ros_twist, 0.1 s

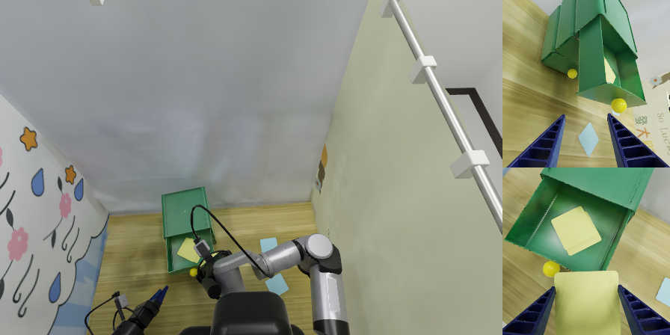R 306 113 267, 41 35 -84, 62 -79 -3, 73. L 226 293 198, 83 -35 -43, 13 -64 76, 51. Camera 67 -22 1368, 49 -2 -87, -3 -100 0

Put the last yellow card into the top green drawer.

right_twist: {linear: {x: 0.091, y: 0.120, z: 0.018}, angular: {x: 0.17, y: -0.19, z: 0.14}}
right_gripper: {position: 0.068}
left_twist: {linear: {x: 0.000, y: 0.000, z: 0.000}, angular: {x: 0.00, y: 0.00, z: 0.00}}
left_gripper: {position: 0.052}
